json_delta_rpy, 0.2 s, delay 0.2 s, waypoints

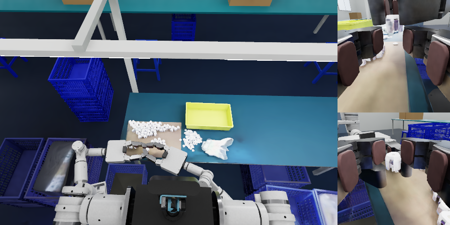R 425 197 108, 42 90 -11, 90 -42 -5, 25. L 422 185 72, 8 -100 0, -99 -8 -6, 41. Camera -89 2 1332, 55 3 -83, 4 -100 -1

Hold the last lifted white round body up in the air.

{"right": {"position": {"x": -0.2, "y": 0.2, "z": 0.0}, "rotation": {"roll": -0.1, "pitch": -0.4, "yaw": 0.0}}, "left": {"position": {"x": -2.4, "y": -2.0, "z": 0.2}, "rotation": {"roll": -0.2, "pitch": 0.0, "yaw": -0.1}, "grip": 0.40}}
